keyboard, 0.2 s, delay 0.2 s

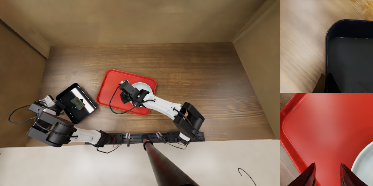R -111 792 241, -50 81 30, 80 31 51, 28. L -567 862 193, -27 82 50, 73 -17 67, 3. Camera 896, 0 95 31, 100 0 0

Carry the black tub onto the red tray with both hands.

R> a28 f1 s8 i2 q2 L> x3
